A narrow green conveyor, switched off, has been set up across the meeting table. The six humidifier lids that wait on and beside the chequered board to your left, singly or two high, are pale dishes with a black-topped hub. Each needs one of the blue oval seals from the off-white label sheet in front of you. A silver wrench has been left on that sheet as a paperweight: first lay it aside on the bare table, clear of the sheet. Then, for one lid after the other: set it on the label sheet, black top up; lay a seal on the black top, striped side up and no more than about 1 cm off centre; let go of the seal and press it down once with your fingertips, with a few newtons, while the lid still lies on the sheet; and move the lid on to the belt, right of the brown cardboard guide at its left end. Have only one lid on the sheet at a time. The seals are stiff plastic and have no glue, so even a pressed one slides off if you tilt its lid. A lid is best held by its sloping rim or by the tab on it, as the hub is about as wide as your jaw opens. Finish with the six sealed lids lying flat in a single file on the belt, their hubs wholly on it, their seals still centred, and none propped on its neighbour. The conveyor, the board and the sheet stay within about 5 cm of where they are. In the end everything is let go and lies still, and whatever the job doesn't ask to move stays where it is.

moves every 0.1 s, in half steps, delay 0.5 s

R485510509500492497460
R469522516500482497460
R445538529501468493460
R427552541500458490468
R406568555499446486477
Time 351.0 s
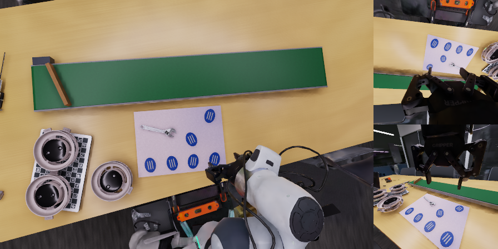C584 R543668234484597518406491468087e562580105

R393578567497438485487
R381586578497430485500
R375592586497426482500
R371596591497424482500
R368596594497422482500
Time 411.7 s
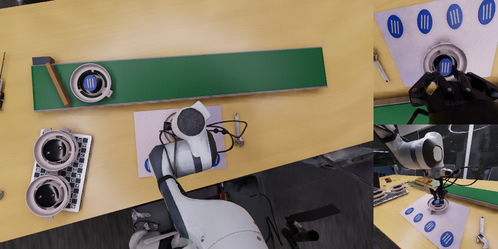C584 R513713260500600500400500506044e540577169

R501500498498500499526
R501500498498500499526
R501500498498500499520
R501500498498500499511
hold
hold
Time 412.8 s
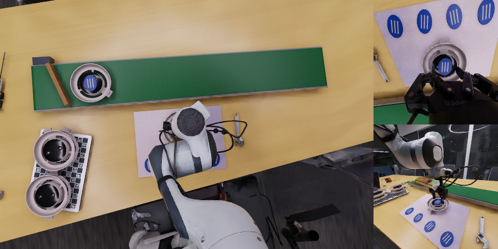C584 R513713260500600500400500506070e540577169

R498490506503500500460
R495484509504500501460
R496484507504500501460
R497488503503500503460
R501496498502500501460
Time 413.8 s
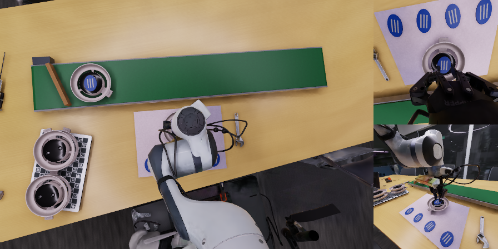C584 R513711261499600501400499506035e540577168

R506522492
R505518494
R505514497
R504510498
R504510498
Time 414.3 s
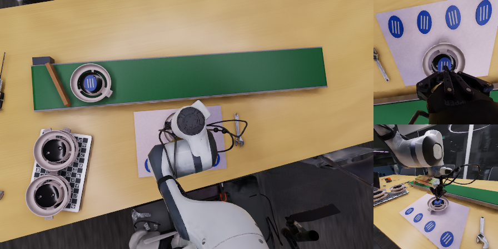C584 R513711261499600499400499506000e540577168

R504510498
R504510498
R504510498
R498492506504500501532
R493476512507500504532
R501462511507500511530
R511448509506498518521
R539450503505496532512
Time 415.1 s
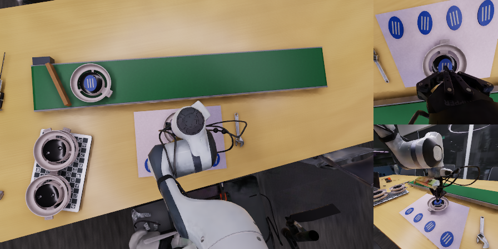C584 R513713260500600499400500506000e540577169

R565454497503494544500
R587464492502492551500
R598470488502490554500
R577490486502488554500
R554506488502488551500
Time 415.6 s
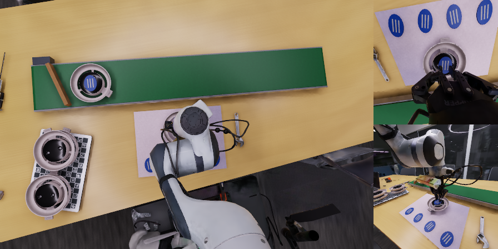C584 R514710261496600500400496506030e541577168

R512522495502490538500
R486536501502494523500
R468536507501494511500
R464530509501496506500
R472514516
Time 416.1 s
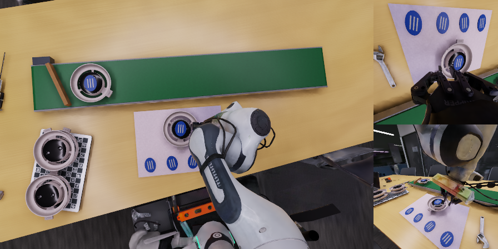C584 R532708260466594500406466502032e549576166

R481502520
R488492524
R490490525
R491488524
R491490524
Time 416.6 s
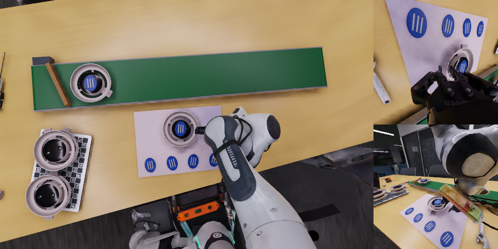C584 R531716257455589497411455500032e548577171

R492492519
R495496512
R498500506
hold
hold
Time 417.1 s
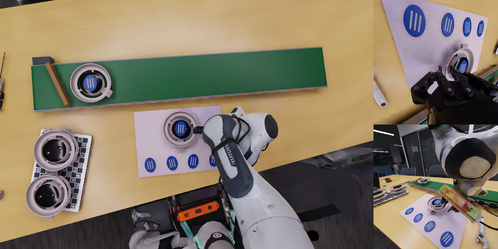C584 R531716258454589498411454499032e547578172

hold
hold
hold
hold
hold
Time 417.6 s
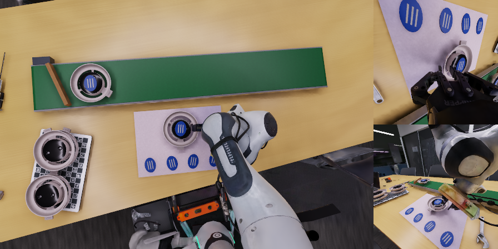C584 R529715260454589499411454499032e547578173

hold
R500500500500500500468
R501500498500500500468
R501500498500500500470
R501498498500500500480
R500500500500500500489
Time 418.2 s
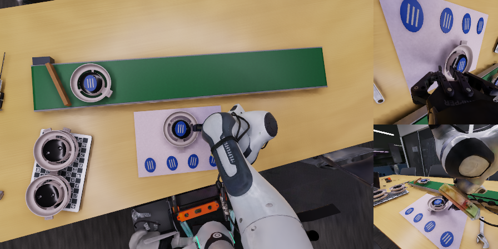C584 R530715260454589499411454499032e547578173

R498500499500500500495
R498480499500500500495
R498462499500500500495
R497428500
R497398500
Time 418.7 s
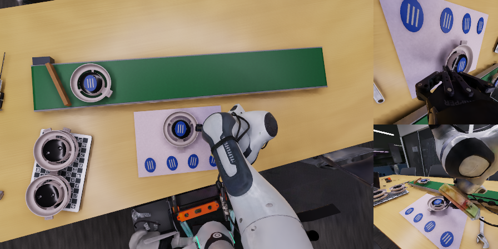C584 R530715260454589499411454499005e547578172

R470380524
R443372544
R412402575493502502495
R391440597492500501495
R380476614490500497495
R377502627490500497495
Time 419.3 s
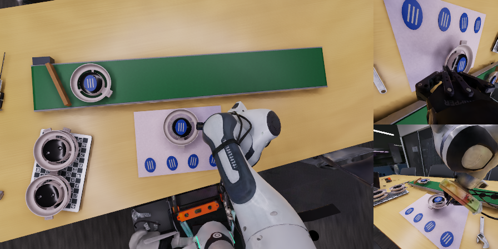C584 R530709262455589501411455497005e548577170

R379512631488502498495
R385514630488502498495
R399512619489502501495
R411510608489502501495
R427514585490502502495
